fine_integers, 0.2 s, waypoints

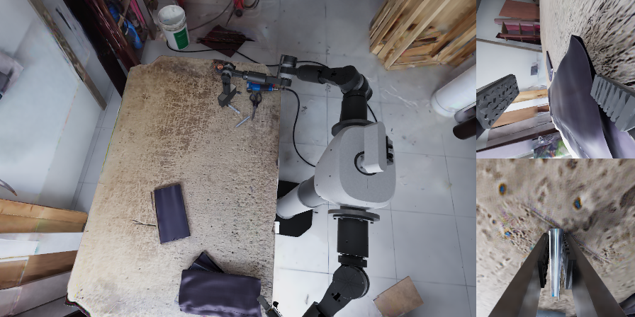R 621 -523 12, 0 0 -100, -49 -87 0, 13. L 251 597 115, 74 -62 -26, -21 16 -97, 80. Camera 419 311 1436, 5 -30 -95, -99 -16 0
62058,-52266,1242,-30373,7923,85,1270,25128,59660,11530,-9199,19508,-14991,7981

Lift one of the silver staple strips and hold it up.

62065,-52240,1231,-30375,7917,102,0,25324,59790,11561,-9185,19505,-14953,8000
